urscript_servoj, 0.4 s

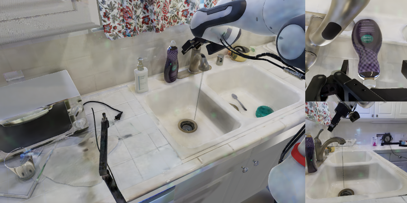R joints 8 14 8 -107 22 154 -39, 716 215 443, 47 33 -82, -60 80 -1, 85. Camera -280 407 957, 77 -1 -64, -1 -100 0
servoj([0.1310, 0.2497, 0.1405, -1.8707, 0.3847, 2.6805, -0.6891])
rq_move(10)

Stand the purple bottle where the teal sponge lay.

servoj([0.1534, 0.3577, 0.1312, -1.7481, 0.3466, 2.6701, -0.6305])
